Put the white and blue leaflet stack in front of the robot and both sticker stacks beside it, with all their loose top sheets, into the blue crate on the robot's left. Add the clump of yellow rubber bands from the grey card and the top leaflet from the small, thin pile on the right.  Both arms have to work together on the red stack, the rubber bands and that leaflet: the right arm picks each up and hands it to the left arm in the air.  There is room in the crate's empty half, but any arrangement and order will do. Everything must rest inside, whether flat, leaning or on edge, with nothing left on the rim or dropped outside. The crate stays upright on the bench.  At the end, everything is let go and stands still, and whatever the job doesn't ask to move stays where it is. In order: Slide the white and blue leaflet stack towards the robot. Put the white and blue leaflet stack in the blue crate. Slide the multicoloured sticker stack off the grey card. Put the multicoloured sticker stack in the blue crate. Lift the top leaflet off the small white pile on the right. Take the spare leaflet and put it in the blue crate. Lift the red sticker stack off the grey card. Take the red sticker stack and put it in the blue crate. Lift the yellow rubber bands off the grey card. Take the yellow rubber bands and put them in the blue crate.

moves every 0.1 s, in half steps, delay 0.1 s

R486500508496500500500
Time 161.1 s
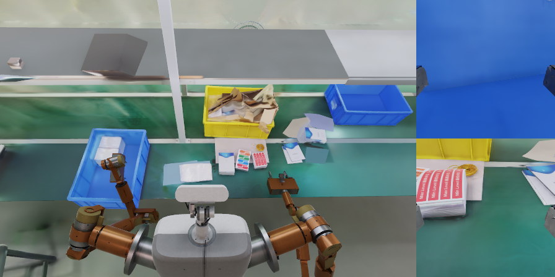C556 R610817407498538593600500502084e619801257 L380811404500594534497466594084e413806335

R472504511491500499500 L495502498
R438500527483500500500 L495502498
R413500542476502499500 L497502497
R398492552474502500500
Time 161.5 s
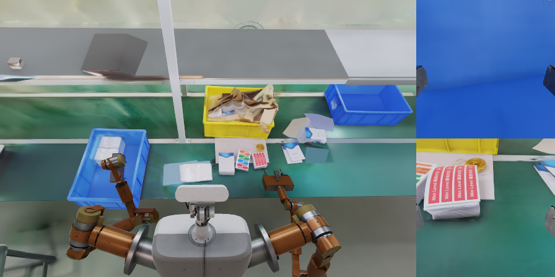C556 R600817412499546589600500502084e608806267 L380811404500594534497466594084e413806335

R390494553472502500500
R390492553472500500500
R391490555474500500500e435508645
R390494553474502500470e456498643
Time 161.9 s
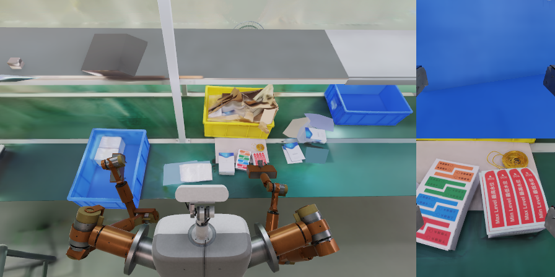C556 R576816423498564577600501501084e582811294 L380811404500594534497466594084e413806335

R395492555473502496470
R392490554471500499489
R391494551470500501500e451460634
R395492551474502500500e469456631
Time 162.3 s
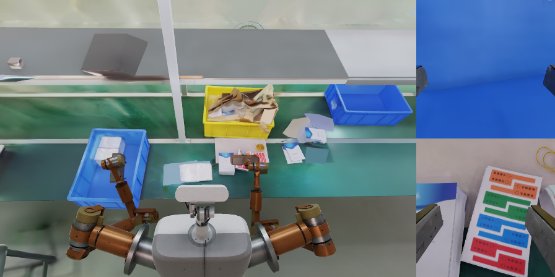C556 R549814435498580559600502500056e568805326 L380811404500594534497466594084e413806335

R403492548475500497500
R433494536481500497500
R456496520489500500500e496474555
R483502507494500500500e515492531
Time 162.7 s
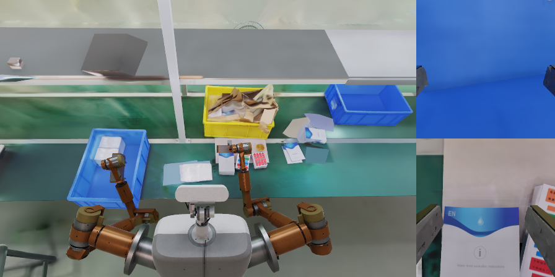C556 R533812443498587548600502500056e562797344 L380811404500594534497466594084e413806335

R502506499
R505506496
R503506497
R503506497
R503506497
R501504497
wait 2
R504522516 L498498512507502501500
R508542531500502500500 L497496520512502502500
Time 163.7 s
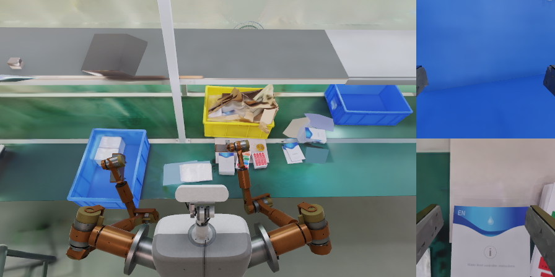C556 R533814445499588548600501500056e564797347 L379811405499593536497464593084e412807333

R515562548 L496492538526504500500
R516574560499504498500e538500530 L495486558539508499500e465524445
R511572543e536502524 L498480564543510500500e451528433
R505564522 L496476564545512499500
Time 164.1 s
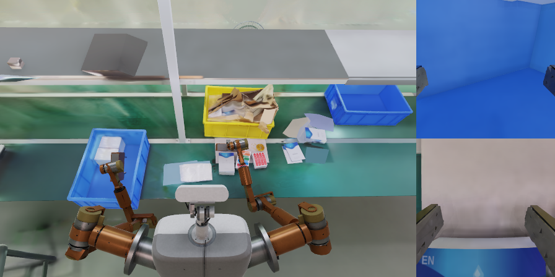C556 R536827454501588547600500497056e568797350 L378808414501584554500446584084e410809327

R501538502 L503470561546512497500
R500518485 L508462562548514496500e460518432
R499506470 L516452556547516494500e440516436
R498502458 L520448550545518495500
